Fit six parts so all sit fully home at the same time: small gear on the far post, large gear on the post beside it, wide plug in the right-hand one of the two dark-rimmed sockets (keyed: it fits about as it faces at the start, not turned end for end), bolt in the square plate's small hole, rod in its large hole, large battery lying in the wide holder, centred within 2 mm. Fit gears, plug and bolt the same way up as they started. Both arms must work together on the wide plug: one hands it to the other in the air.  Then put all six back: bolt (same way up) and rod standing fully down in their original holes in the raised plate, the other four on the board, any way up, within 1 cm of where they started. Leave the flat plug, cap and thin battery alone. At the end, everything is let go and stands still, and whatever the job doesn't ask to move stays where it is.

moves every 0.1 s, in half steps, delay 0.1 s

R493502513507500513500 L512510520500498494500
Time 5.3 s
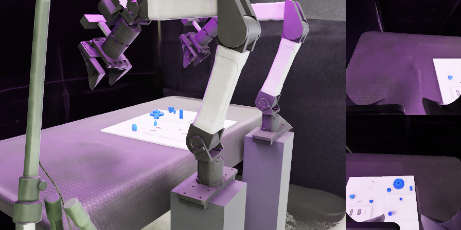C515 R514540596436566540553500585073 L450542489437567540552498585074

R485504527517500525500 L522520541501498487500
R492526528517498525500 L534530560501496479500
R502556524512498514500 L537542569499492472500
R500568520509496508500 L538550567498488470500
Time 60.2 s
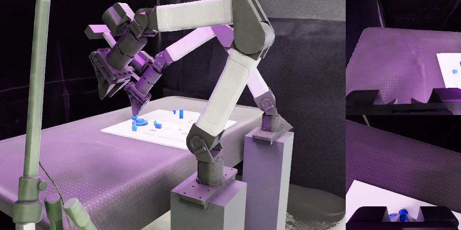C515 R459588581438577515524500597012 L453548482436565540552499585028

R497496503
R497496503
R497496503
R496498504497500489490
R494500503492500473490
R493506502492500470490
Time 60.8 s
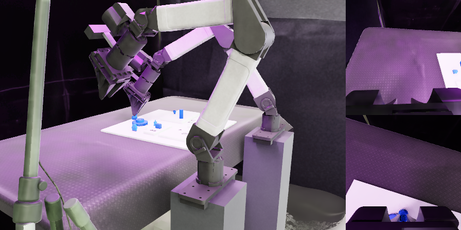C515 R459588581443581514524500597012 L453548482436565540552499585028

R492514500492500473490
R494520500497500483490
R494522500497500492490
R496518501
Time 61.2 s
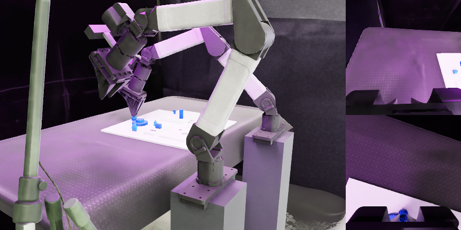C515 R458590581456589511524500597012 L453548482436565540552499585028

R497508503
hold
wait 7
R499502499500500500518
R499502499501500499518
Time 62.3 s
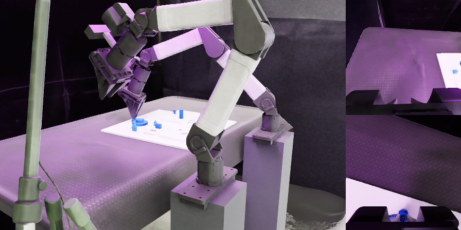C515 R458591581456589511524500597013 L453548482436565540552499585028

R500502500501500499516
R499496501
R499488501
R499488501
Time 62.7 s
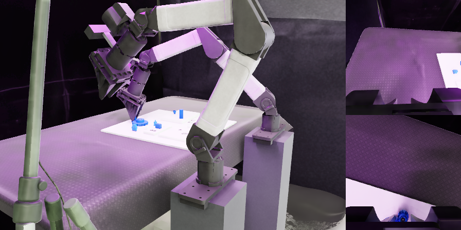C515 R458592581457590511524500597030 L453548482436565540552499585028

R500492500
R503470500501500504500
R503450500502500507500
R523424511500504506500
R541396520500508506500
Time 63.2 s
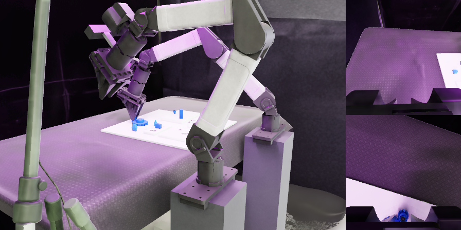C515 R459592581459590510524500597030 L453548482436565540552499585028

R556398531499512504504
R566416547499516501500
R574452547497518494500
R587484539493518485500
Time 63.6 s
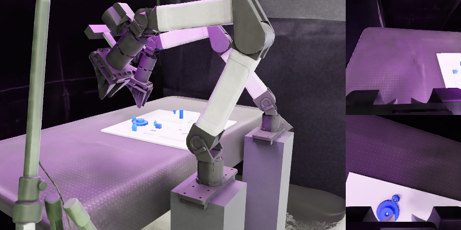C515 R466579586460591512529500596034 L453548482436565540552499585028

R590498534490518482500
R587494531491518483500
R586484535493518487500
R587478537493518487500
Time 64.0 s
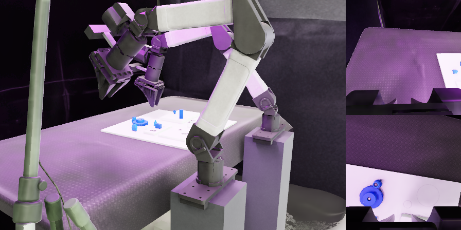C515 R480581593472595511538500593034 L453548482436565540552499585028

R583480532493518487500
R581492534493516485500
R577502527493514485500
R560504519496510487500
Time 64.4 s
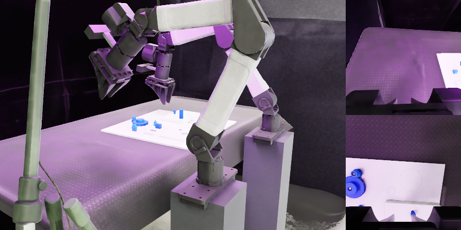C515 R492580599482598509546500589034 L453548482436565540552499585028

R543514511496506490500
R528522502496502490500
R524524498496502490500
R523532497494500489500
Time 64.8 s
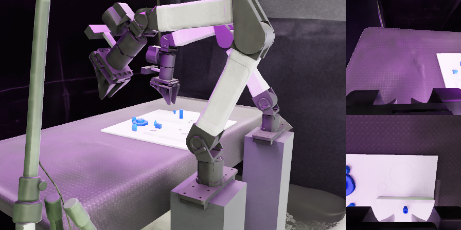C515 R496582601486599508550500587034 L453548482436565540552499585028

R523540497493500487500
R523544497493500487500
R521542498493500487500
R520538497494500489500
R518536498494500489500
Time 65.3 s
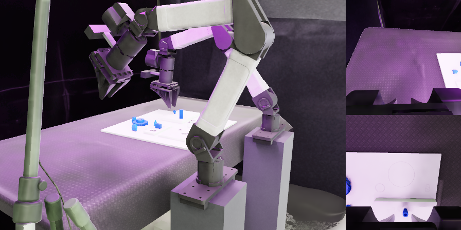C515 R497586601490599506550500587034 L453548482436565540552499585028

R518536498494500489500
R516534498494500492500
R514526500496500493500
R514518500497500494500
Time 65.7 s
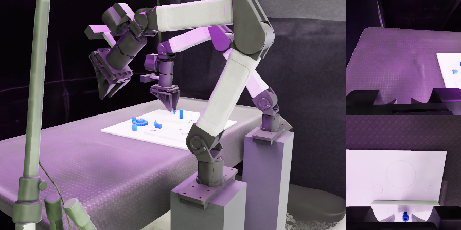C515 R497589601492600505550500587034 L453548482436565540552499585028

R514516500
R513516501
R514516500
R514516500
R514516500
R510512498
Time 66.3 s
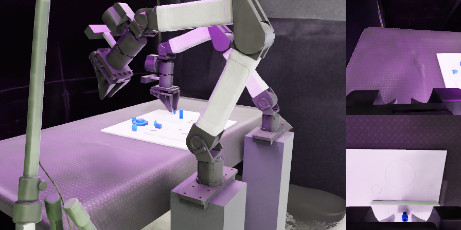C515 R498589601493600504550500587034 L453548482436565540552499585028

R506508500
R501504499
hold
hold
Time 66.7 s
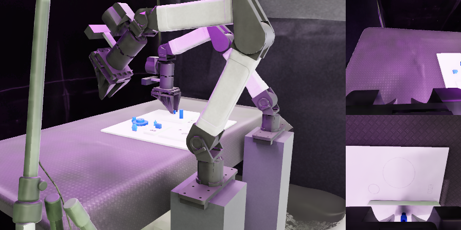C515 R499591601495600504550500587034 L453548482436565540552499585028

hold
hold
R500500500500500500466
R500500500500500500466
R500500500500500500480
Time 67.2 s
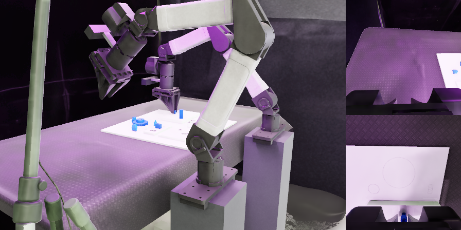C515 R499591601495600504550500587015 L453548482436565540552499585028

R500500500500500500490
R500500500500500500490
R500500500500500500490
R500494500
R499488499500500503490
R499480499
R499474499503500506490
R499466501504500507490
R500460500504500507490
R500460500504500507490
R499460499504500507490
R499460499503500508490
R499460499503500508490
R499460499504500507490
R499462501504500507490
R499466501504500507490
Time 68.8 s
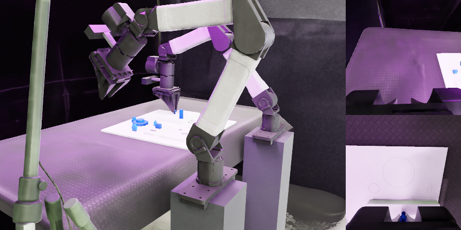C515 R499589601494600504550499587010 L453548482436565540552499585028

R497480500
R500494500
hold
R501504499
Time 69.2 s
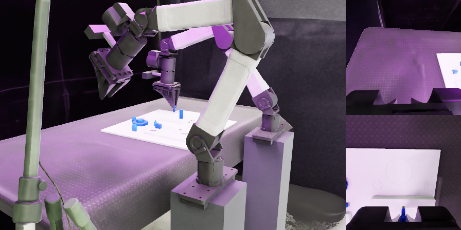C515 R499585601491599506550499587010 L453548482436565540552499585028

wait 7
R501476499501500504490
R501450499504500510490
R505422472509492520490
R506400445512484528490
R506420425510478530490
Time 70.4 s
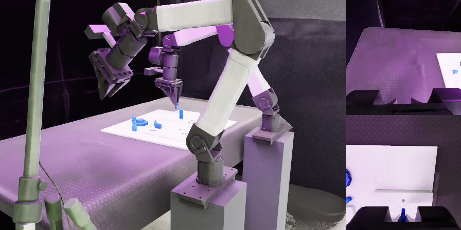C515 R501579599488599508549499587010 L453548482436565540552499585028

R495454410508472527490
R500486405503470520490
R507502407500470514490
R507500409502470516490
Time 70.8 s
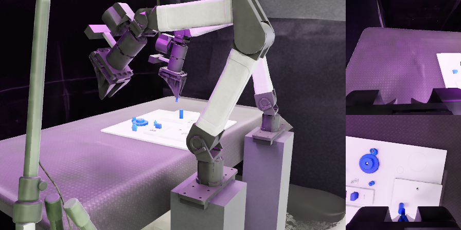C515 R502572586473596510537500593010 L453548482436565540552499585028

R504492409502472518490
R504490409503472520490
R504492409503472520490
R504496409502472518490
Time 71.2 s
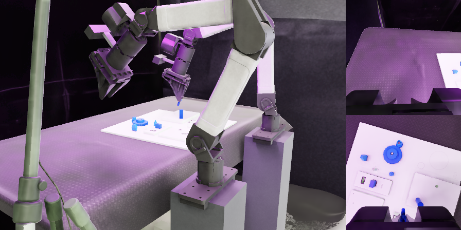C515 R504572569461592507520501598010 L453548482436565540552499585028

R505508411502474516490
R505520414502476513490
R506526419502478510490
R503518448500486506490
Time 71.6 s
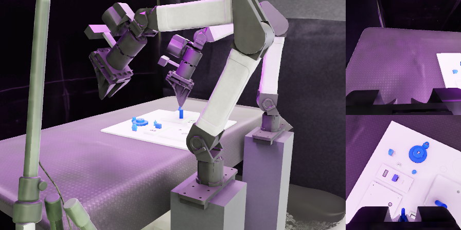C515 R505574556454589502505501600010 L453548482436565540552499585028

R501522465500494503490
R495528476501496501490
R498534476
R498534479500498497490
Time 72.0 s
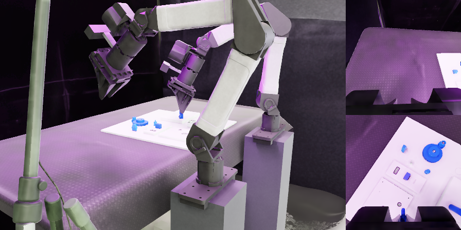C515 R506578550453588499498500600010 L453548482436565540552499585028

R500530483
R497530489501500493490
R498532493500502492490
R496532496500502492490
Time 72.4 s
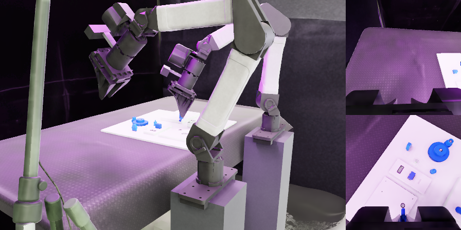C515 R506582548454589498496500600010 L453548482436565540552499585028

R496530496501502493490
R496530496501502493490
R496530496501502493490
R497524497500502494490
